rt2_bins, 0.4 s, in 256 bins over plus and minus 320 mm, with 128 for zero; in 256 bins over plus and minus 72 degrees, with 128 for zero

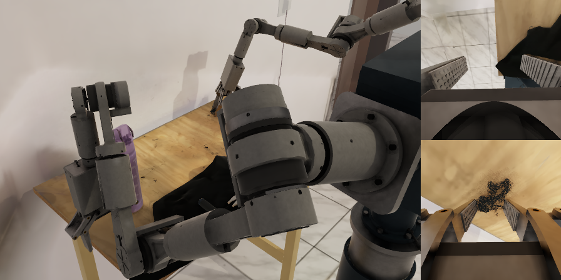R 686 -238 31, 21 27 -94, -78 62 0, 47. L 371 430 110, -2 0 -100, -3 -100 0, 81. Camera -205 710 750, 58 -60 -55, -72 -70 0

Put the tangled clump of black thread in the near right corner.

0 128 128 130 128 128 128 143 128 128 128 128 128 128 0
